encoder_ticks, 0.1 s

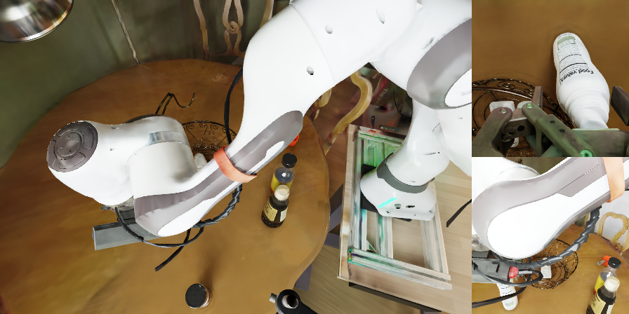R joints 23 35 9 -86 -16 120 100, 627 323 161, 6 -12 -99, 89 46 -1, 74. Camera 363 465 732, 16 -52 -84, -95 -30 0
2310,2447,2145,1068,1869,3416,3182,74

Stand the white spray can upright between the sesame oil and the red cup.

2314,2460,2142,1082,1863,3419,3187,32
